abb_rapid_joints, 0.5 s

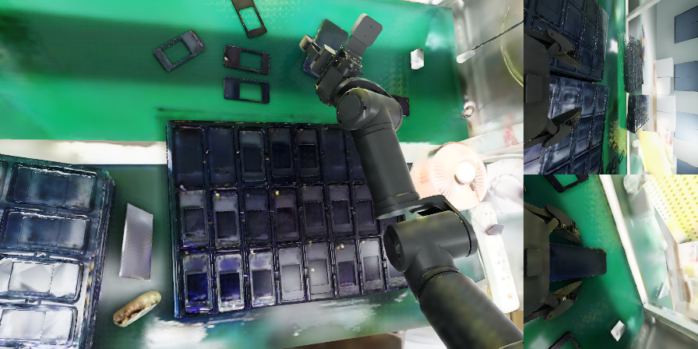R joints -33 -21 1 -50 -45 25 -37, 595 -540 1, 48 -53 -69, -74 -67 0, 92. L joints -6 20 33 -116 -25 56 -77, 482 448 219, 76 -30 -58, -37 -93 -1, 92. Camera 341 80 845, 3 -37 -93, -37 -87 33
T_ROB_R: MoveAbsJ [-32.5,-20.7,1.0,-50.0,-45.2,24.8,-37.1], vmax, fine, tool0;
T_ROB_R: g_MoveTo 92.4;
T_ROB_L: MoveAbsJ [-5.9,19.8,32.8,-116.0,-25.3,55.5,-77.0], vmax, fine, tool0;
T_ROB_L: g_MoveTo 92.4;

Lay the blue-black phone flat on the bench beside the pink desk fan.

T_ROB_R: MoveAbsJ [-32.7,-20.6,1.1,-49.4,-44.9,24.2,-36.8], vmax, fine, tool0;
T_ROB_R: g_MoveTo 58.2;
